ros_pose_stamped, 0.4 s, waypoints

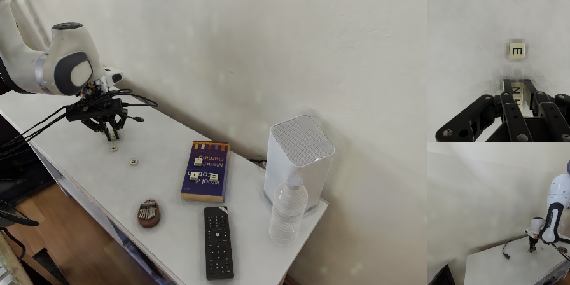R 438 68 16, 0 0 -100, -79 61 0, 17. Camera 181 -616 595, 52 50 -70, 66 -75 -5
pose: {position: {x: 0.4382, y: 0.0682, z: 0.0163}, orientation: {x: -0.442, y: 0.897, z: 0.001, w: 0.003}}
gripper: {position: 0.0173}

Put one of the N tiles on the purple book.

pose: {position: {x: 0.4533, y: 0.0094, z: 0.0780}, orientation: {x: -0.418, y: 0.908, z: 0.001, w: 0.001}}
gripper: {position: 0.0000}
